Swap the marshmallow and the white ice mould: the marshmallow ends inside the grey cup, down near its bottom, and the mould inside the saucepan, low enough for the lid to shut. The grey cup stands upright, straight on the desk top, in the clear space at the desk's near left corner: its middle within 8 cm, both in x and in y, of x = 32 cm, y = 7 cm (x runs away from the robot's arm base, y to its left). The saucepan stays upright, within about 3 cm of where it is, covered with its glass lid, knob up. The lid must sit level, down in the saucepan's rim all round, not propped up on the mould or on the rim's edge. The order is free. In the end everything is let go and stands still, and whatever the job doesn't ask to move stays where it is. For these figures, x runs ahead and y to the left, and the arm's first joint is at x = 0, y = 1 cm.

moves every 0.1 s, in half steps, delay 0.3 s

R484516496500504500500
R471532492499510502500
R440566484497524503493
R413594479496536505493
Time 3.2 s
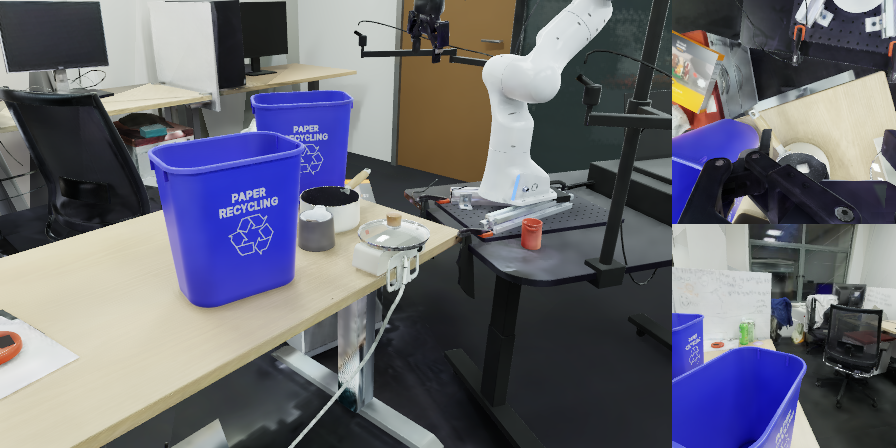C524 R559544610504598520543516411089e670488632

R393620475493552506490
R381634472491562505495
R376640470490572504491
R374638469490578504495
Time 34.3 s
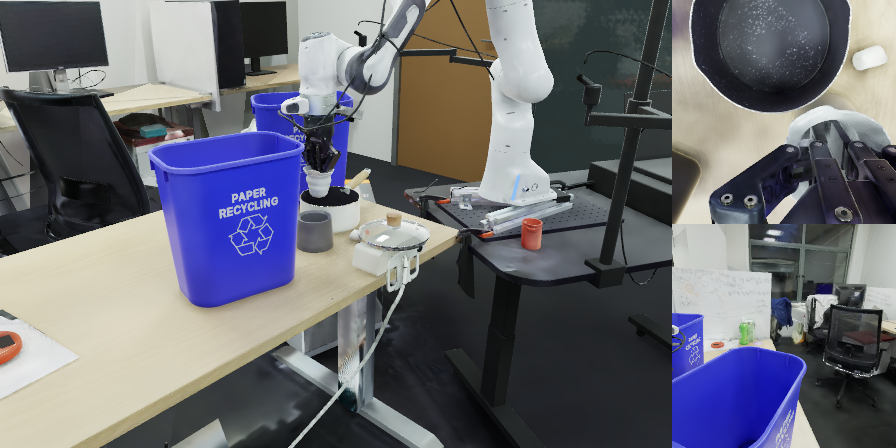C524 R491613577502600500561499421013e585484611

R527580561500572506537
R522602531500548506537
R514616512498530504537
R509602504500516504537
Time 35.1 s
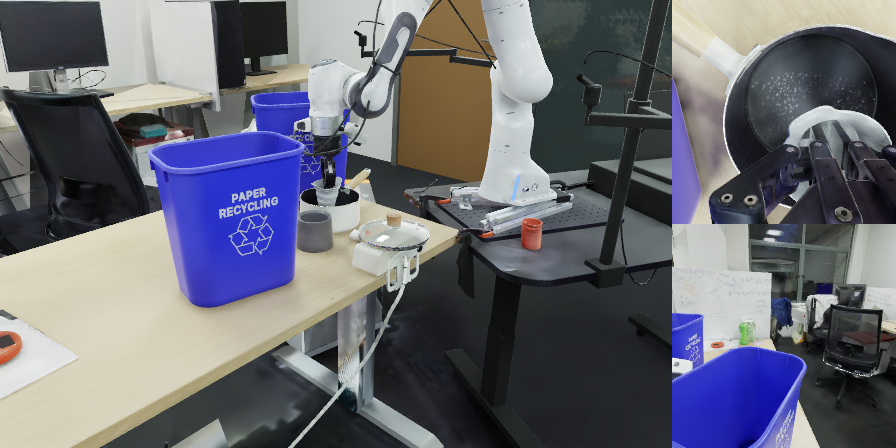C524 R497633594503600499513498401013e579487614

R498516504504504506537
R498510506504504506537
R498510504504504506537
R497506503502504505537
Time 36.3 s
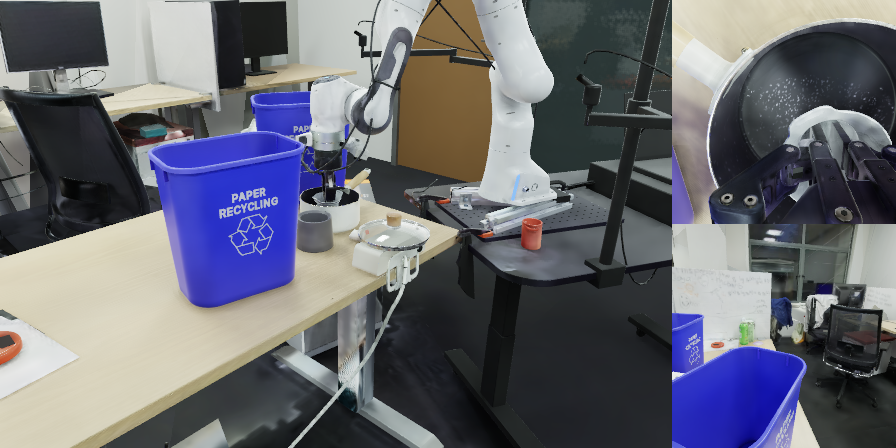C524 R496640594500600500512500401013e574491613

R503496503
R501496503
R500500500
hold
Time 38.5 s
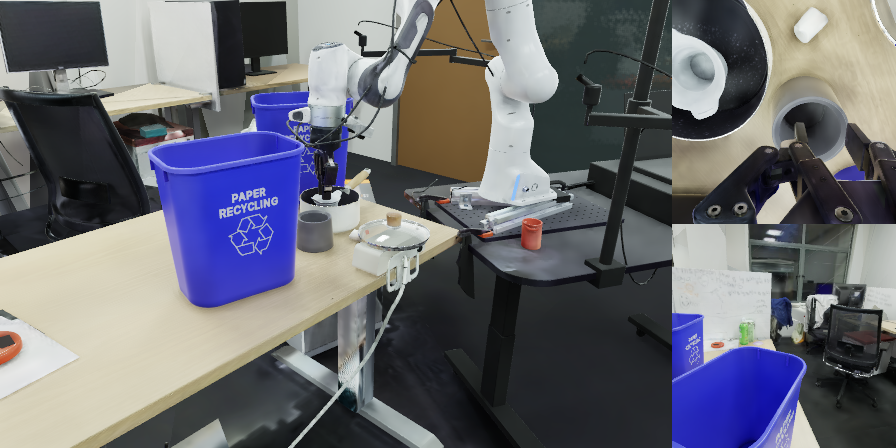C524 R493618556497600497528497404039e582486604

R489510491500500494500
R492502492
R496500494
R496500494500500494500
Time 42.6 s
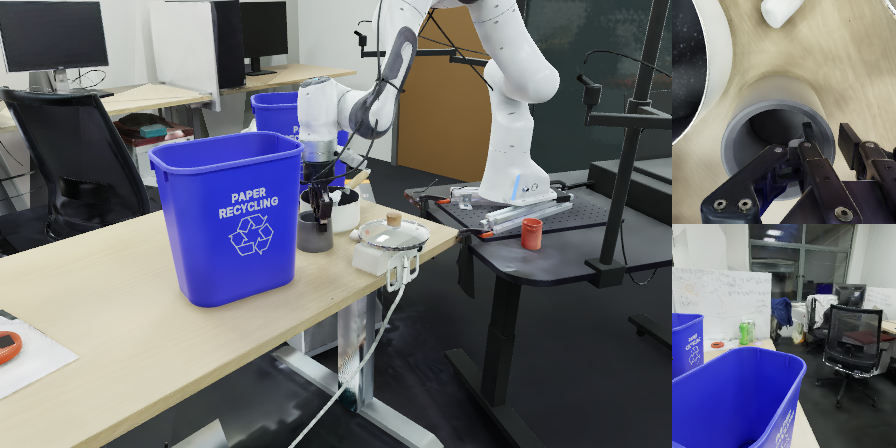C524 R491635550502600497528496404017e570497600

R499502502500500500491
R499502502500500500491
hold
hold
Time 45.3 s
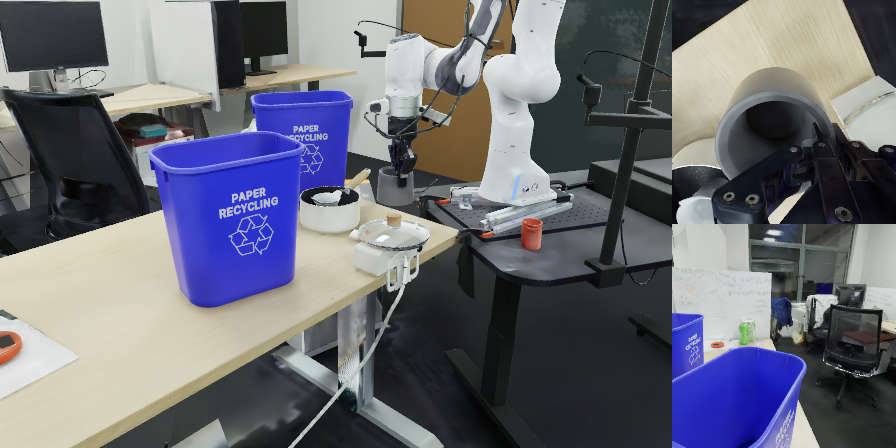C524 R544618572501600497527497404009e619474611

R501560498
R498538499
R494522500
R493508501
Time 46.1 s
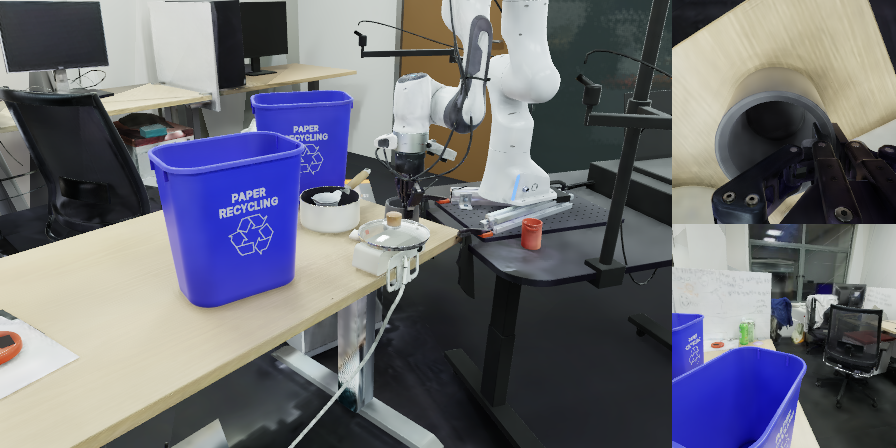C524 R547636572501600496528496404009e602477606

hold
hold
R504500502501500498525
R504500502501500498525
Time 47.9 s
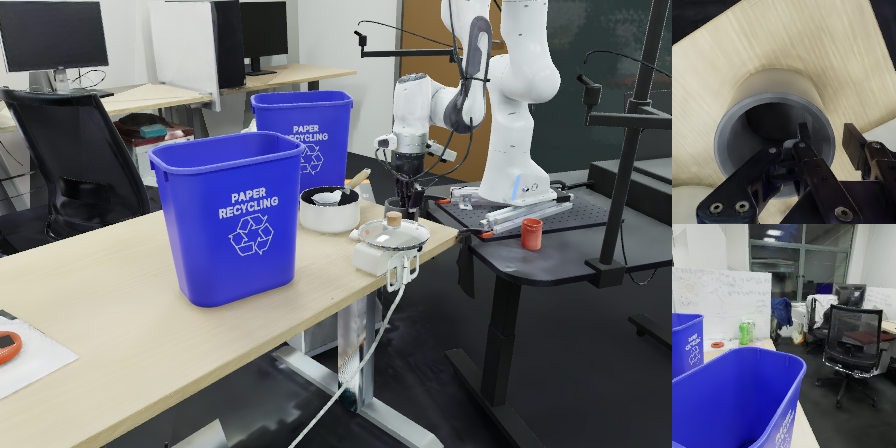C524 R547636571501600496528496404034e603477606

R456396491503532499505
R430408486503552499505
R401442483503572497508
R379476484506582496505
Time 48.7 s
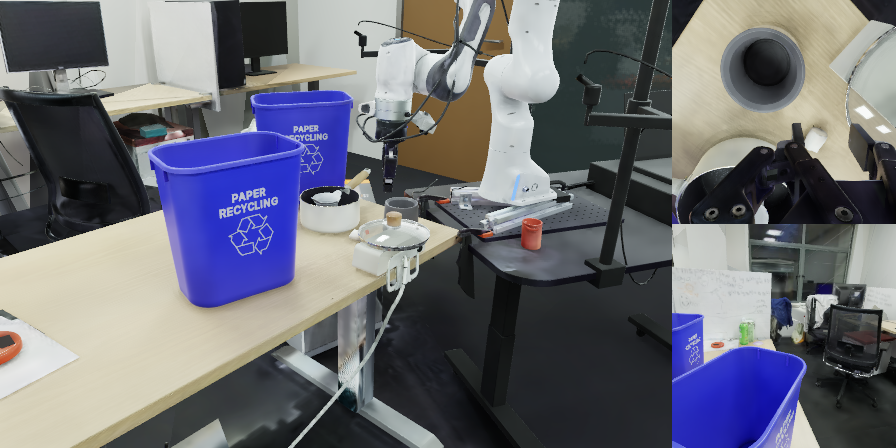C524 R529614568496600498484497401045e610475609

R456612492501534492500
R473598493500518496500
R483568493499508497500
R488540493
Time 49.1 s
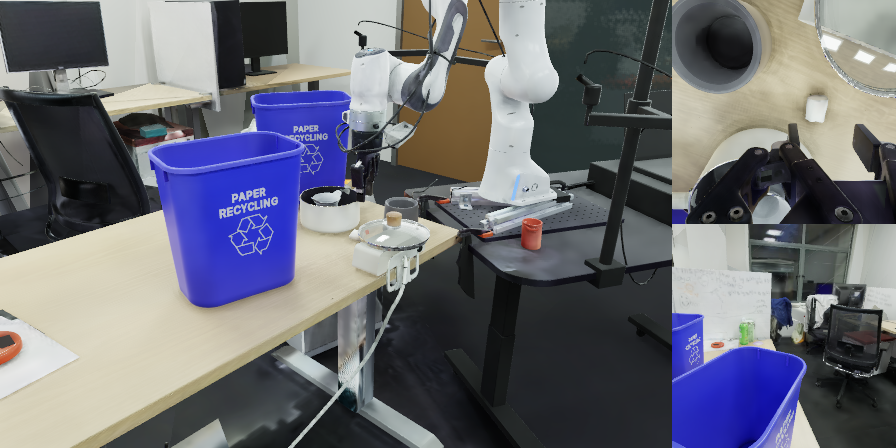C524 R518625566499600500456500410050e595479607

R490522494
R491514496
R494514498
R496516500
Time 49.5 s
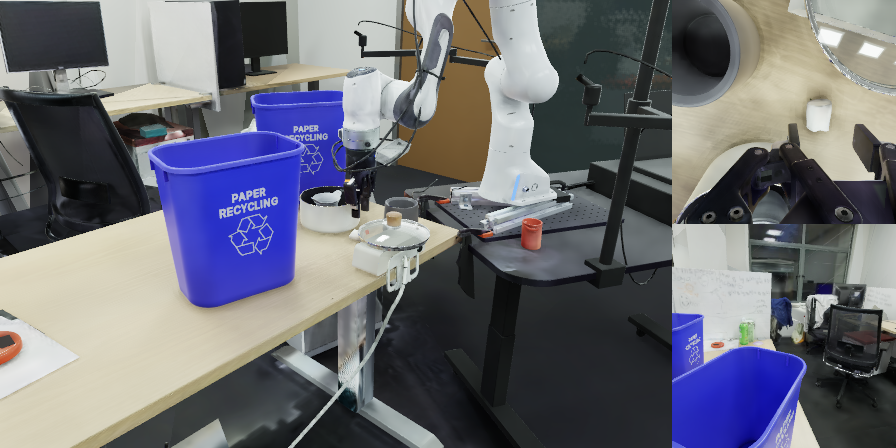C524 R516631566501600500453500412050e587483605

R496516500
R496514498
R498508499
R498504499
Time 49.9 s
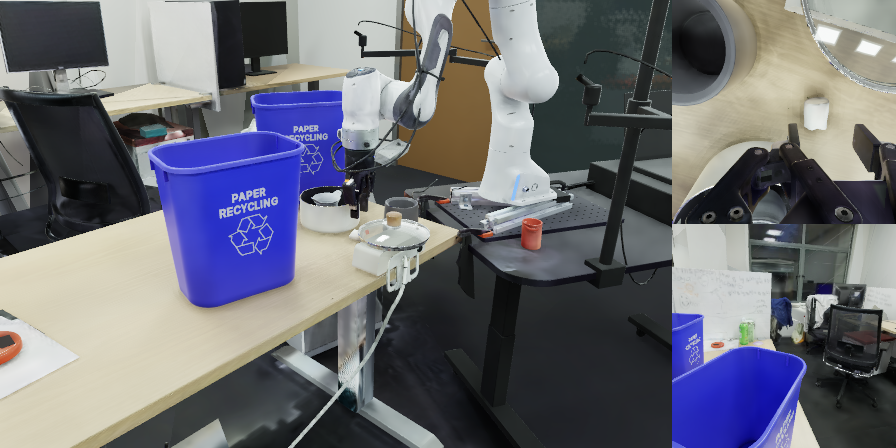C524 R516632566500600500453500412050e587484605

hold
hold
hold
hold
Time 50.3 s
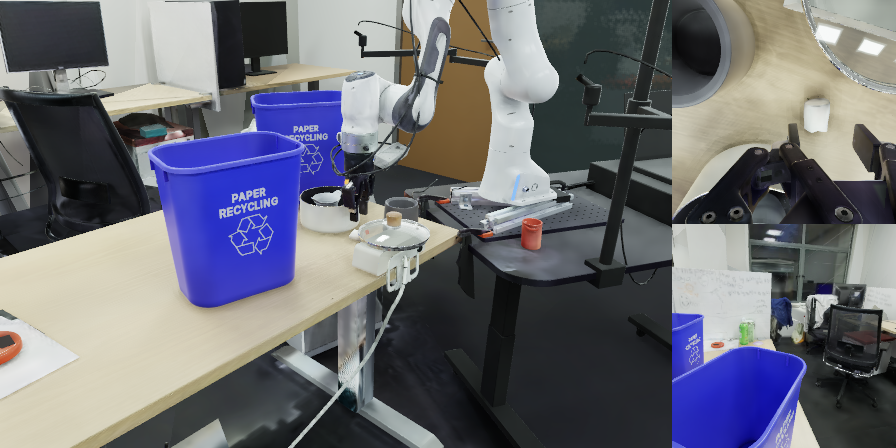C524 R515634565501600500452500412050e585484605

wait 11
R496518498502496501500
R492538499502494501500
R492556499500494500500
R493572495498494499500
R495570496
R495564496
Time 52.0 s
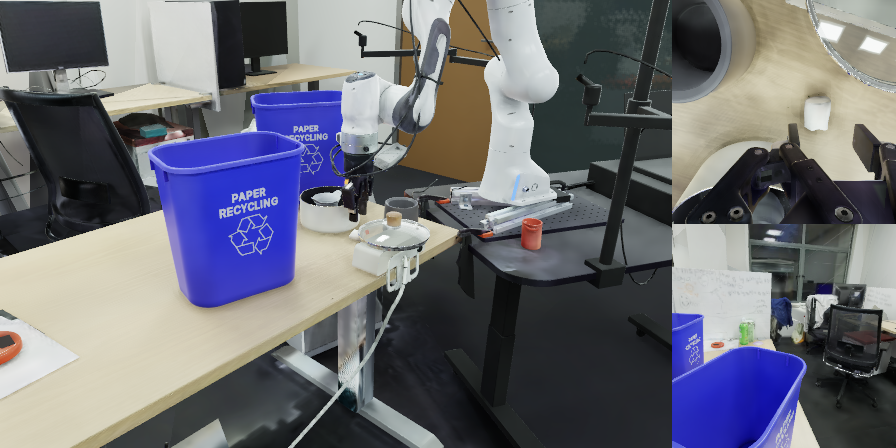C524 R515635566500600501455500411050e584485604

R493548495
R492536494
R492526492
R492522492
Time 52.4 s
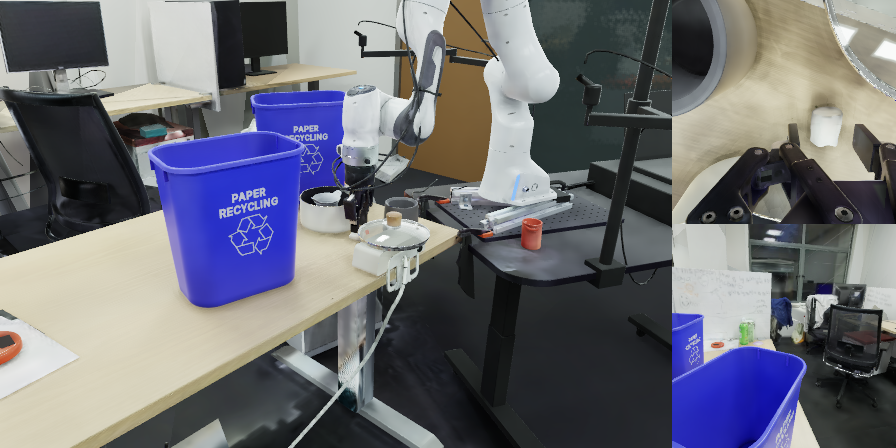C524 R516643566500600500456500410050e579488603

R492518492
R492516494
R492514494500500500460
R492514494500500500460
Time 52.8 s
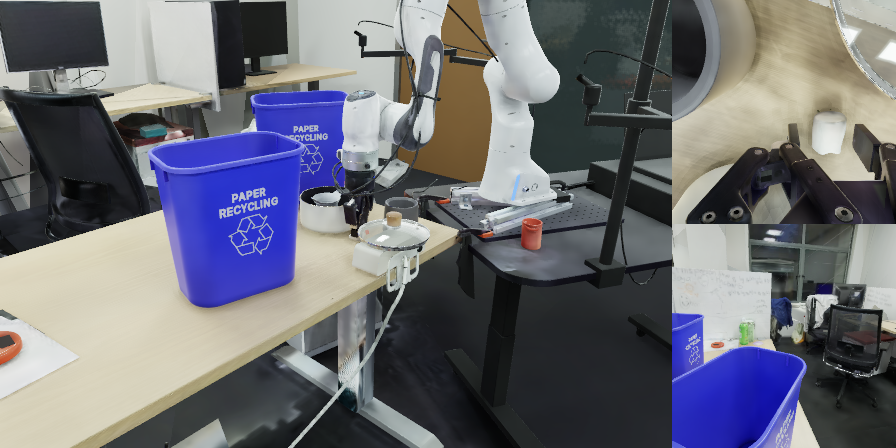C524 R516645566500600500456500410050e577490602

R493514495500500500460
R495510496500500500464
R498506499500500500473
R498502499500500500483
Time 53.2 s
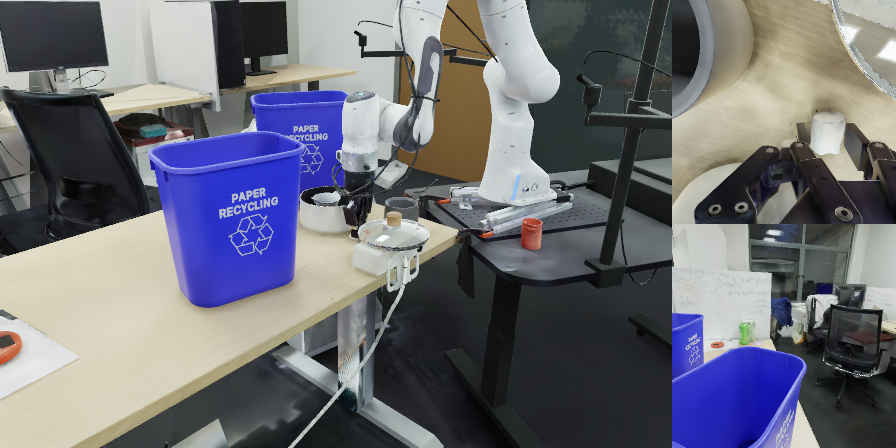C524 R515646566500600500456500410027e577490602

R500498500500500500485
R500498500500500500485
R502498501500500500485
hold
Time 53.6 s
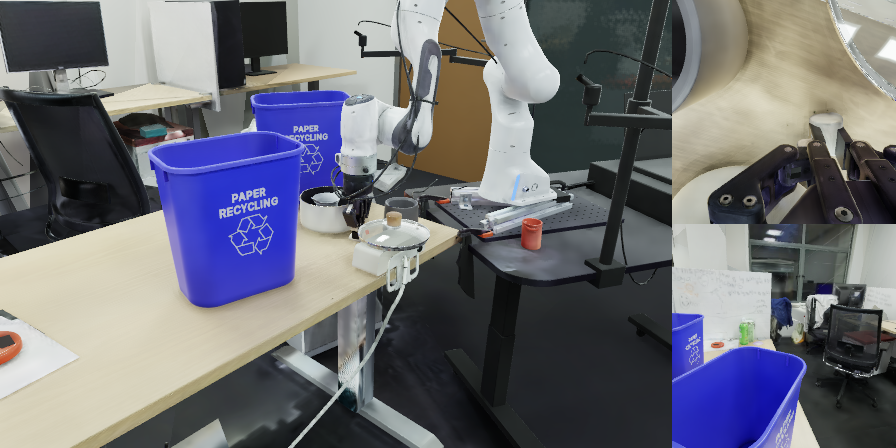C524 R515647566500600500456500410015e576491602

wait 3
R502478501
R502458501
R502416501501498498490
R506378502500496496490
R522350509499490493490
R534336516498482490490
R569362537496476488490
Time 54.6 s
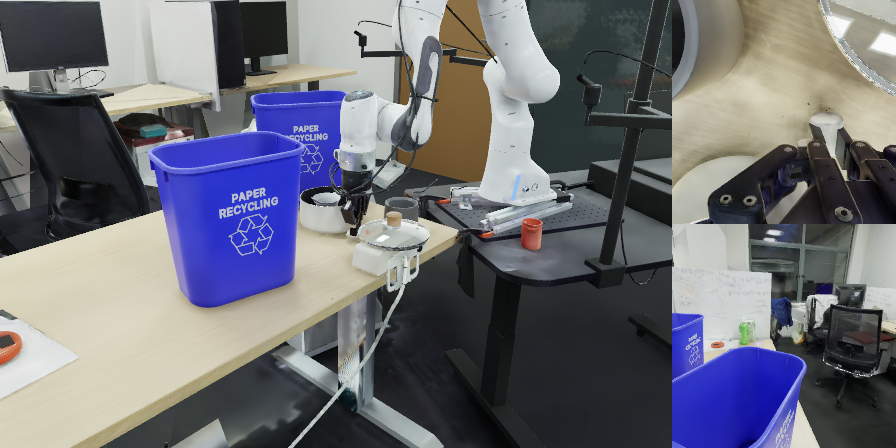C524 R513641565499600500456500410015e580488603

R601392555497474486490
R638436575497470486490
R661466586497468486490
R660490584496472488490
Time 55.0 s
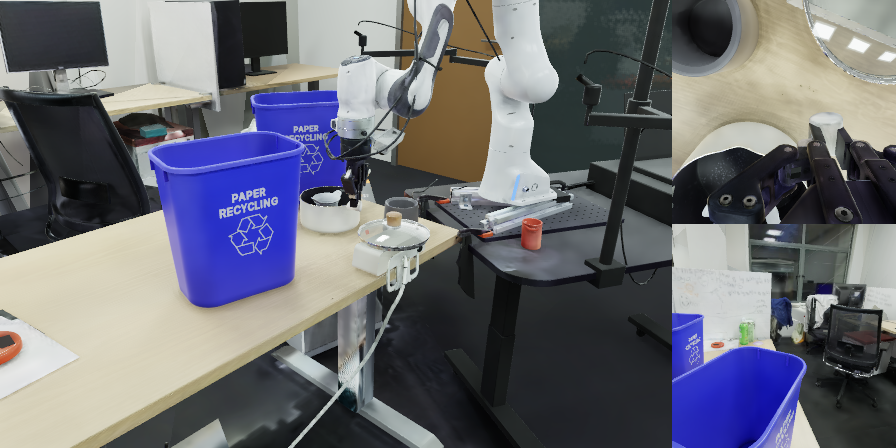C524 R516621566502600499463499407015e594480607

R647502578498476490490
R608512558499484493490
R572520541497490497490
R540514523496494498490
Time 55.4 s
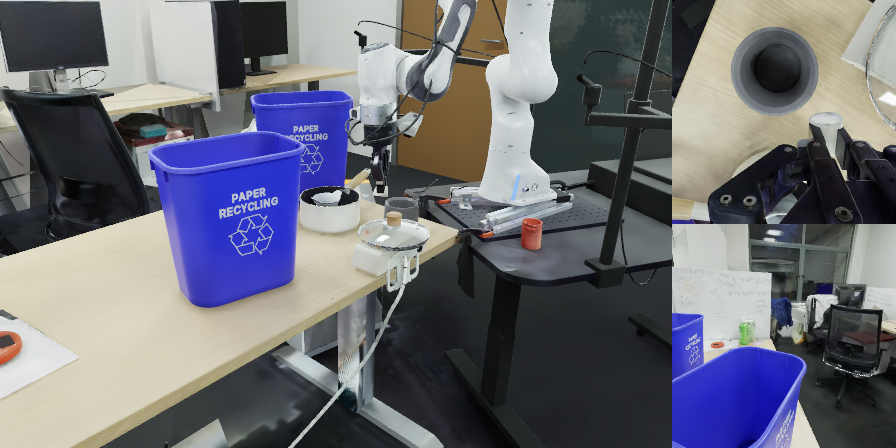C524 R536619577509600498475501403015e609475610

R520508510496496500490
R508500506
R503496503
R504496502
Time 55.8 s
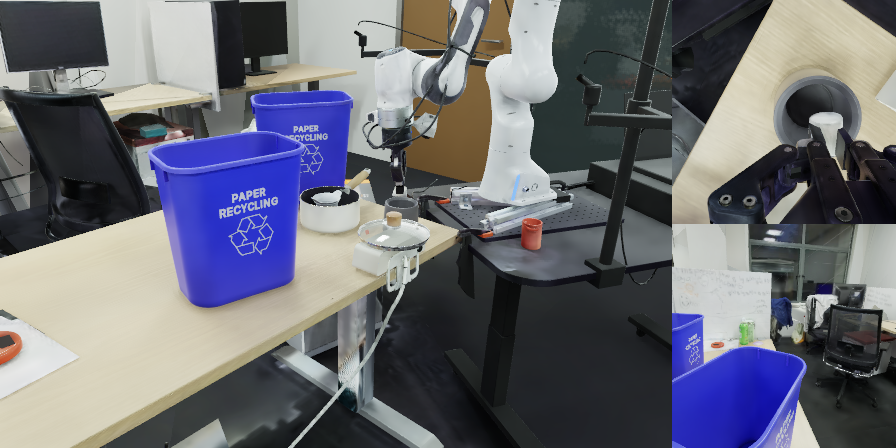C524 R544622581511599499478502402015e615474611

R504496502
R503496503
R503496503
R503496503
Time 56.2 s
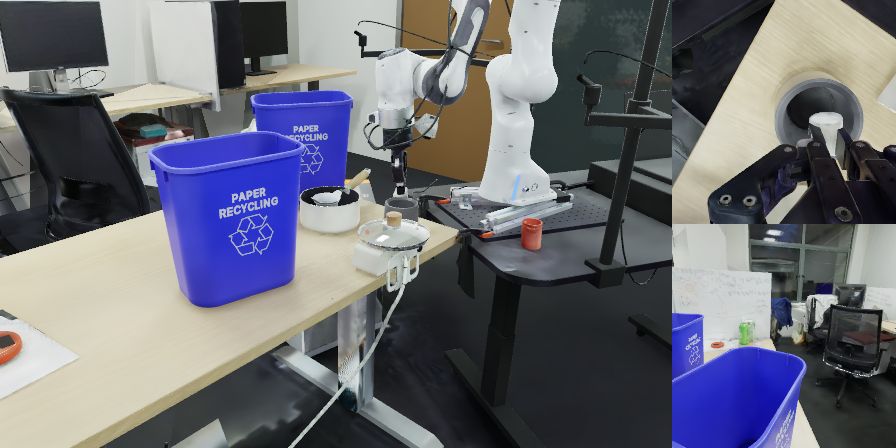C524 R544622581511599498479501402015e615474611

R502496501
hold
hold
hold
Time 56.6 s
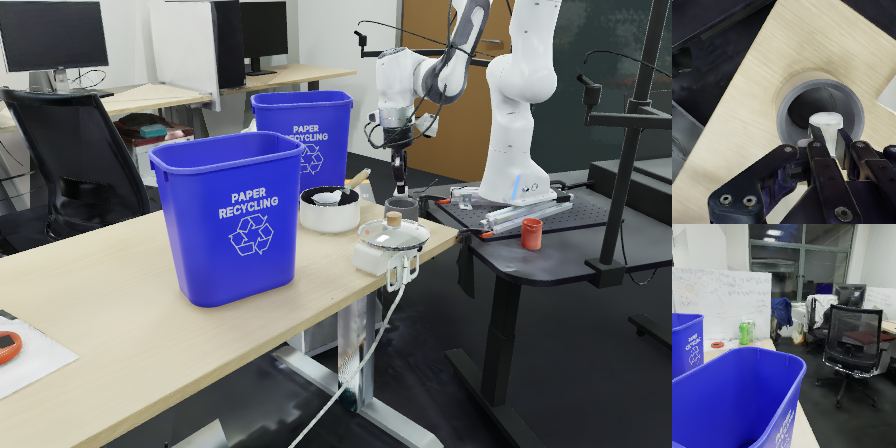C524 R545622582511599498480500402015e616474611

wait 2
R502520496
R500540494
R501566492
R501588492
R500588494
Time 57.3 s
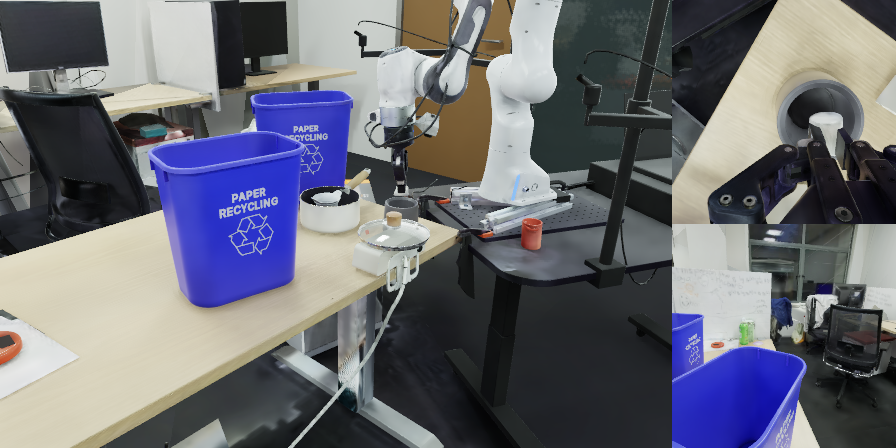C524 R545622582510599498480500402015e614474611

R500582496
R499564497
R496550498
R494536498
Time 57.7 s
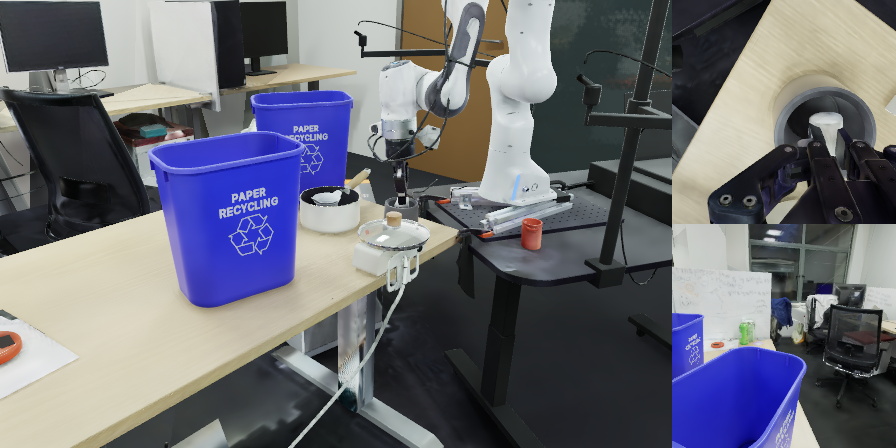C524 R546632581510599497480499402015e606476609

R492528499
R490522498
R490518498
R490516498
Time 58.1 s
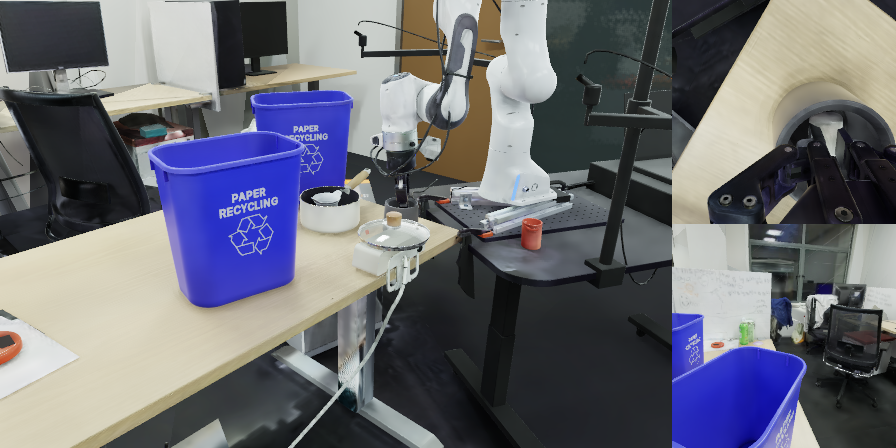C524 R547637581510599497481499402015e600477609

R489514500
R489512500503502499516
R489512500503502499516
R489512500503502499516
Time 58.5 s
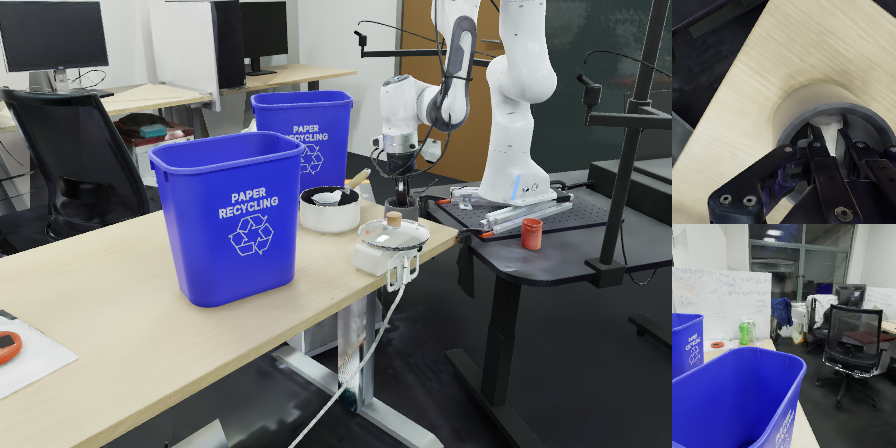C524 R547638581510599497481499402015e598478608

R492510499503502499508
R494508498
R497506497
hold
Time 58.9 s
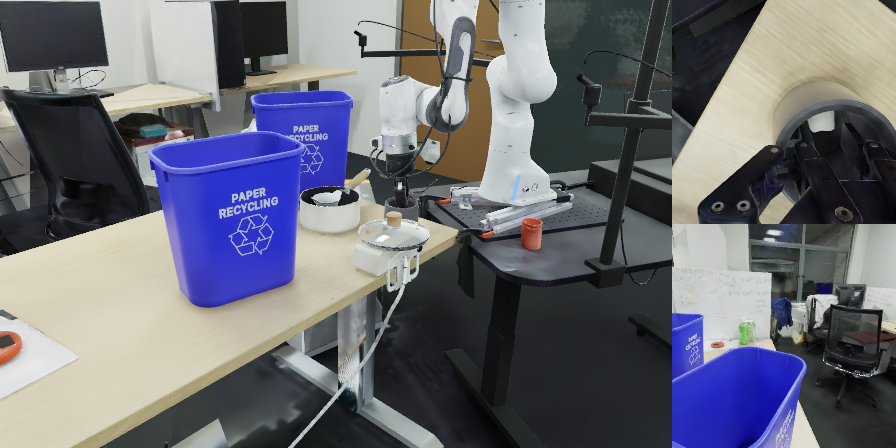C524 R546639581510599498480500402031e597478608

hold
R503498497
R504498500
R504498500
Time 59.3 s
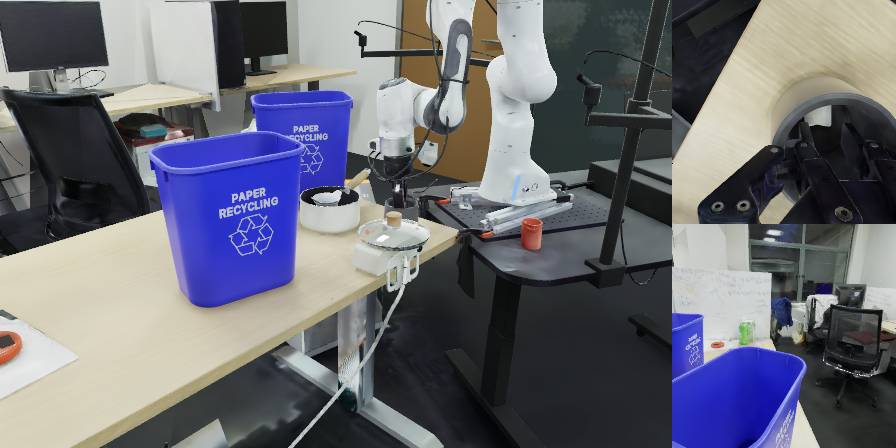C524 R545640581511599498480500402031e595479608

R504476500
R504452500
R504402502500496500500
R506356502500494500500
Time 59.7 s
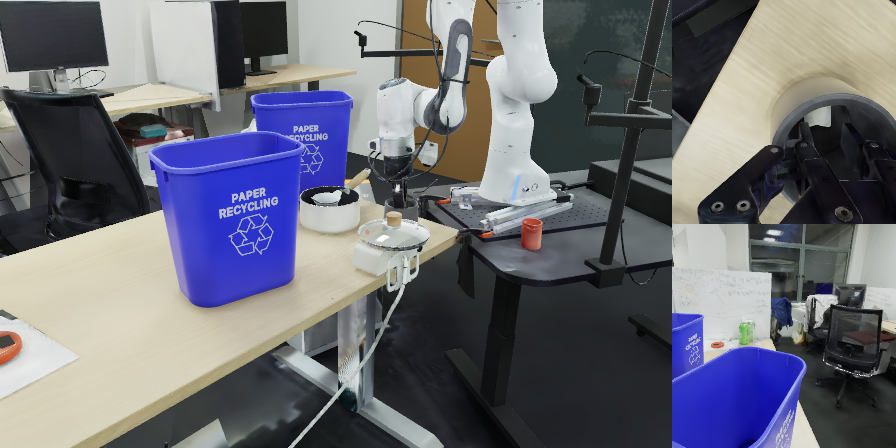C524 R545640581511599498480500402031e597478608

R503332482498482504507
R501326461498472506507
R498364417497460507511
R493406382499452508506
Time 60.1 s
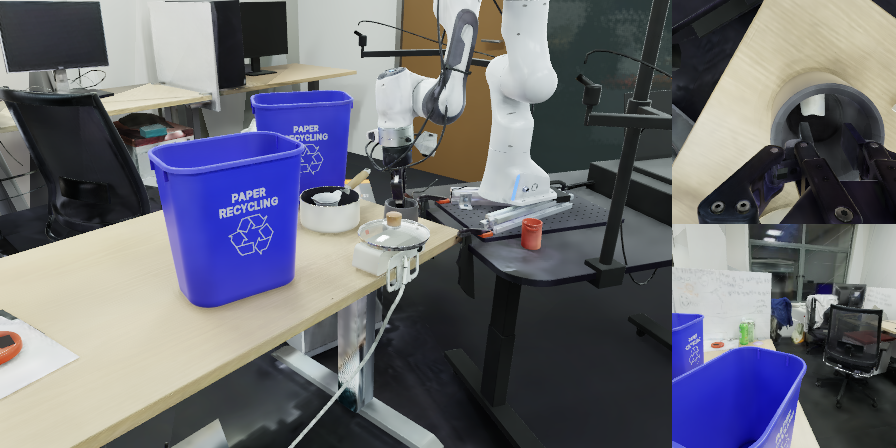C524 R543628580510599499481501402034e607476610

R484450350498446506511
R478480335500444504507
R471500341502450501512
R465514349500456500507
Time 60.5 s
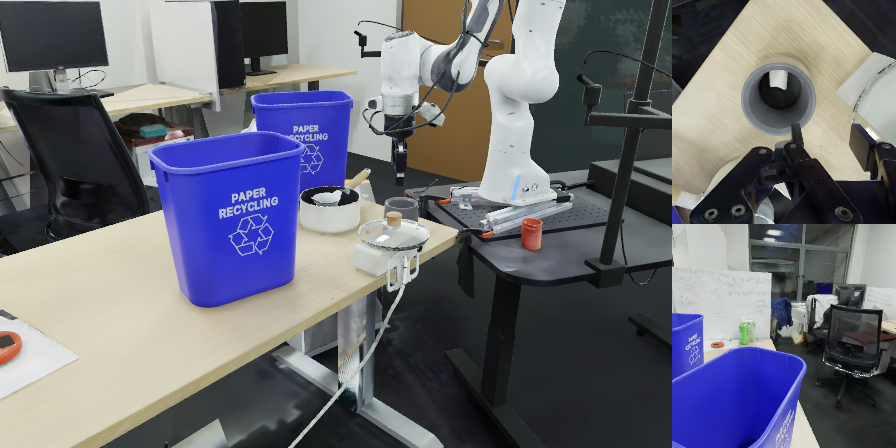C524 R541610565502600499501499400045e620474610

R468526385499472497506
R472532415500482496500
R479526450500492496500
R485516472
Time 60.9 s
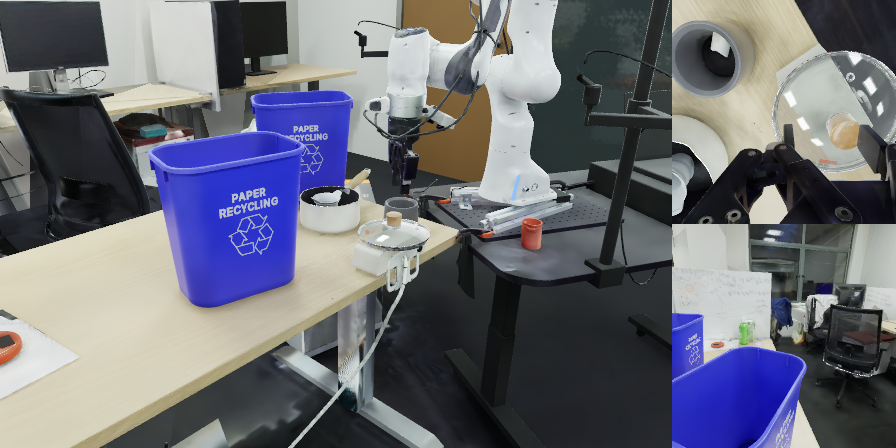C524 R538610543499600500525500403057e612475606

R491506485
R495498491
R496496494
R497496497
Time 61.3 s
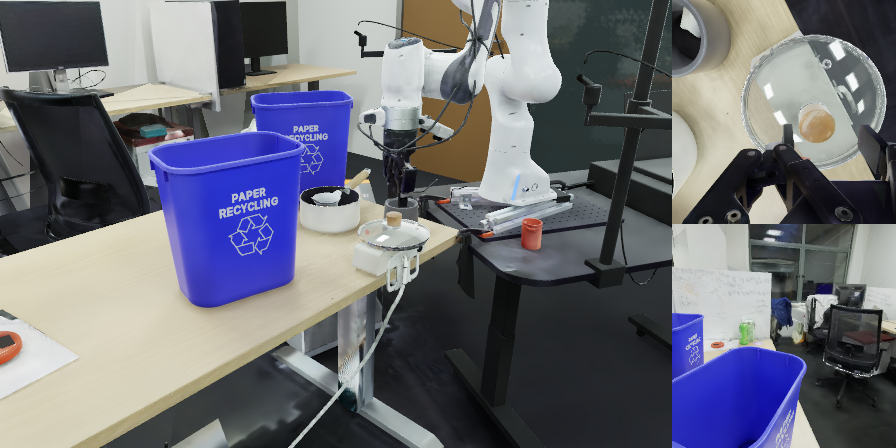C524 R536614538501600500528500404058e604477602

hold
hold
R498500504
R500500504
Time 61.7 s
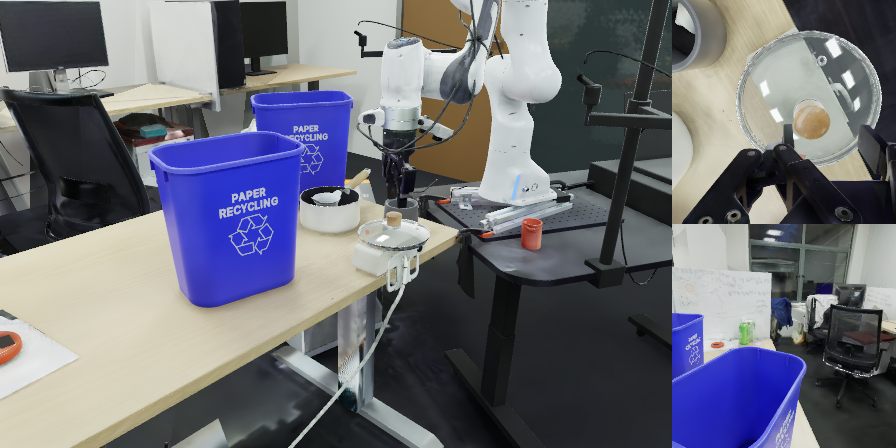C524 R535613537501600500528500404058e604477602

hold
hold
hold
R497520503499498497500
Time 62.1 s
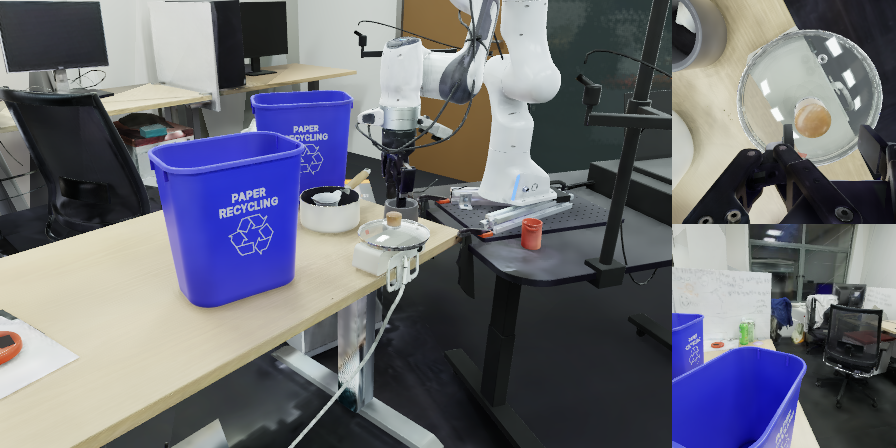C524 R535613537501600500528500404058e603477602

R491538505500498494500
R493554506499498493500
R492562503
R492554499
R494544500
R494530500
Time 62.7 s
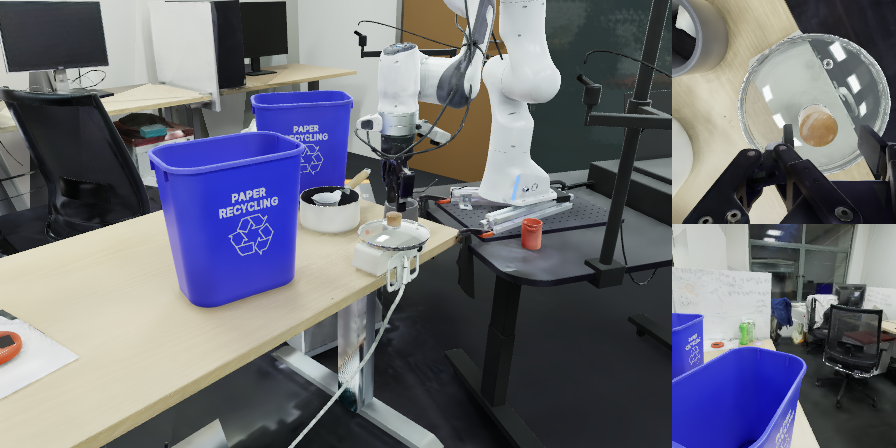C524 R535618538504600500528499404058e600479601

R491520501
R491514501
R493510501
R493508501
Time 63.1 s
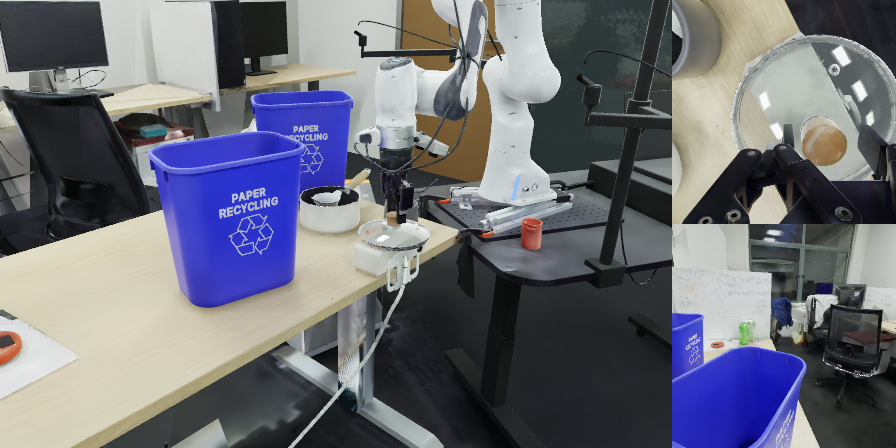C524 R536624538505600500529498404058e595481600

R493506501
R493504501498502504460
R493504501498502504460
R493502501499502502460
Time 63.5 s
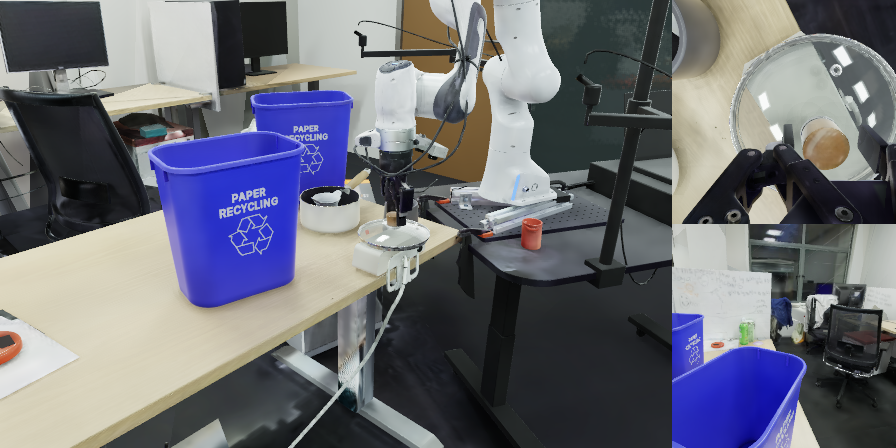C524 R536625538505600500529498404058e594481600

R497504503499500502460
R500504500499500502463
R503502499500500500463
R503502499500500500463
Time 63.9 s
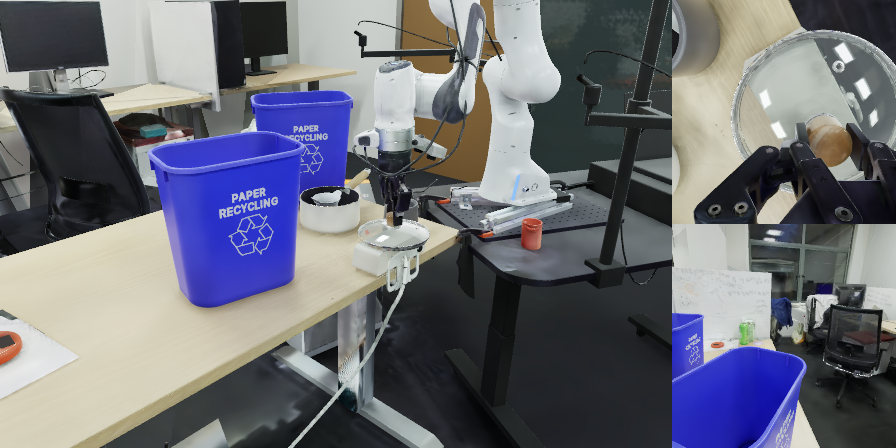C524 R534625538504600499528498404037e594481600

R504502500
R504502500
R504502500
R504502502
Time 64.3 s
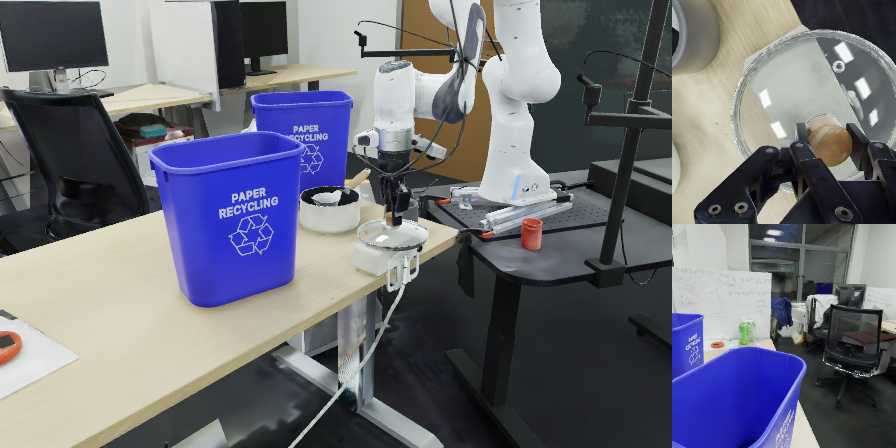C524 R534625538504600499528498404037e594481600

R504482502
R504460502
R497428512
R491394522
R473394560503498497490
R455404594
R436432629504496495490
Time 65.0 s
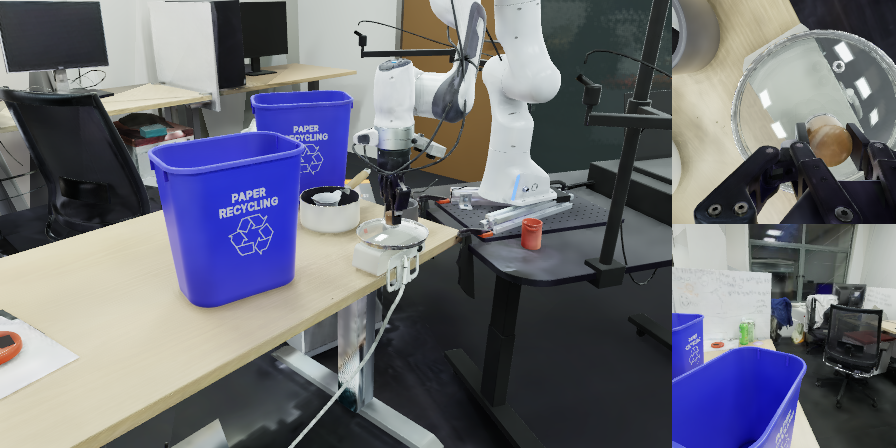C524 R534622538504600499527498404037e597480601

R426458651503498493490
R423474659502498490490
R423480659501496487490
R424480652501496487490
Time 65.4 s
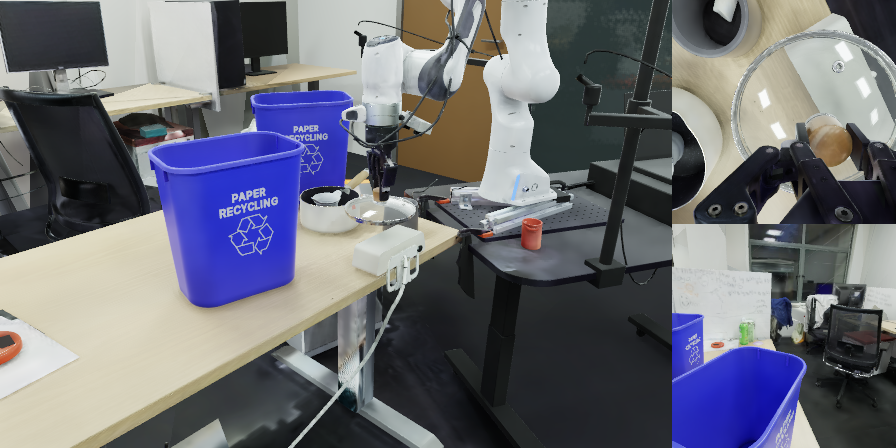C524 R524612553503600501527500404037e602477606

R420478646500494489490
R422484630500494489490
R427488619501494492490
R445500585501494492490
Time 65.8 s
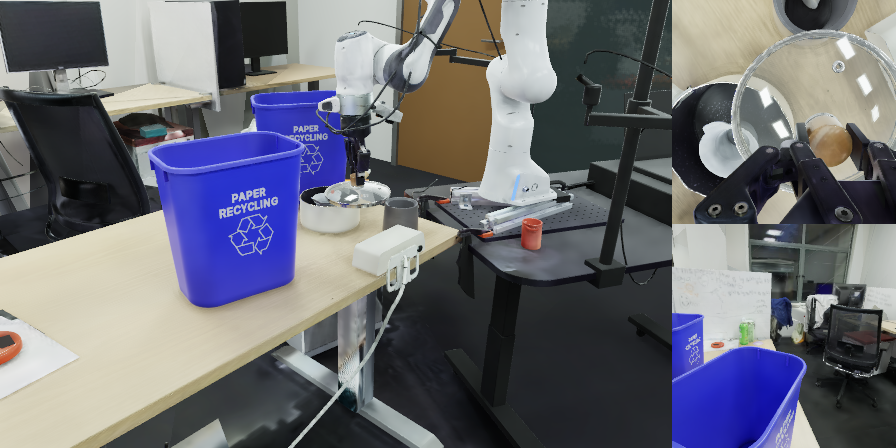C524 R512612578506600502526500403037e599478610

R460508555500494494490
R478504526500494494490
R488496508500494496490
R493488501500494496490
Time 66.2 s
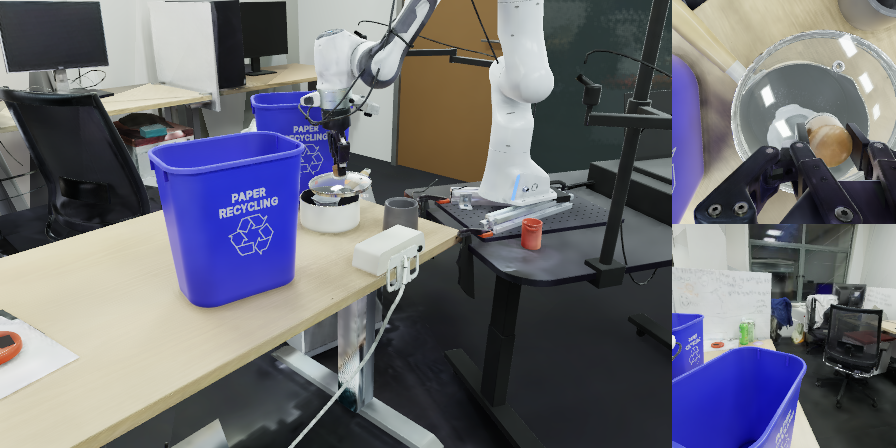C524 R503613594507600503526501403037e594479613

R494482500499494497490
R494480500499494497490
R496480500499494497490
R497482501
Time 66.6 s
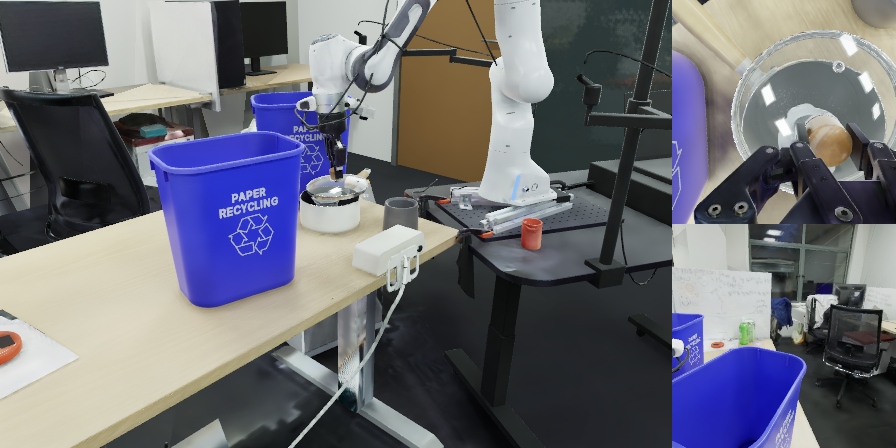C524 R502615595509600503526501403037e591480614

R502486501
R504492502
R504496500
R505498498
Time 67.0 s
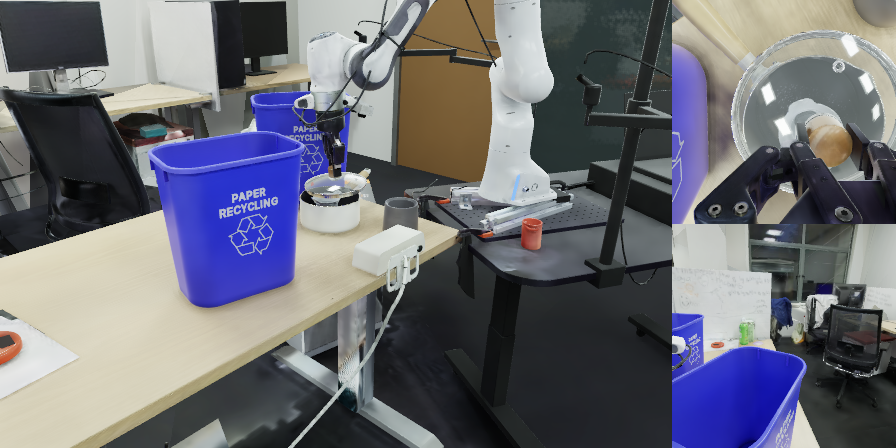C524 R501613595509600503528500404037e591480614

R505498498
R503498497
R503498499
hold
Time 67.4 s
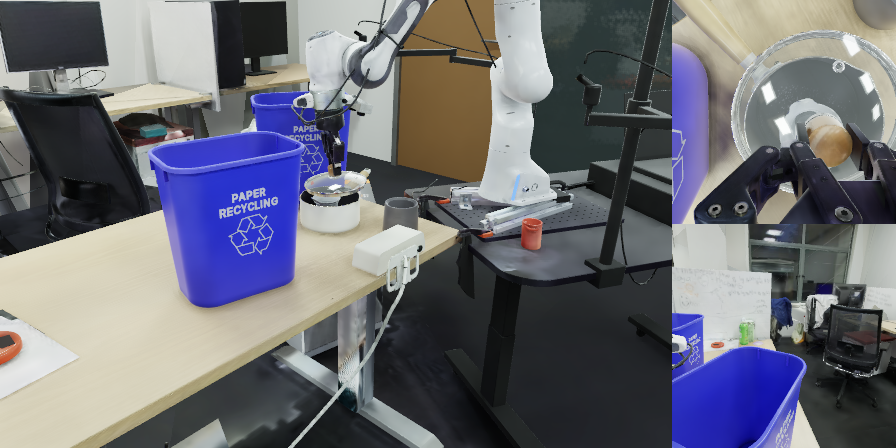C524 R501613595510599503529500404037e591480614

hold
hold
hold
R504502500
R504502500
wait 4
